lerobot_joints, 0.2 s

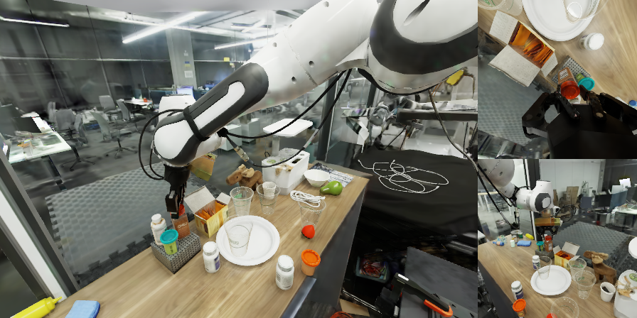R joints -3 51 19 -77 -12 133 -29, 757 165 161, 11 12 -99, -70 72 1, 44. Camera 267 383 541, 64 -66 -40, -73 -68 -5
{"j1.pos": -3.3, "j2.pos": 51.2, "j3.pos": 19.4, "j4.pos": -76.6, "j5.pos": -12.2, "j6.pos": 132.7, "j7.pos": -29.1, "grip.pos": 54}

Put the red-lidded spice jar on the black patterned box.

{"j1.pos": -3.1, "j2.pos": 51.7, "j3.pos": 19.4, "j4.pos": -76.1, "j5.pos": -12.1, "j6.pos": 133.3, "j7.pos": -28.7, "grip.pos": 79}
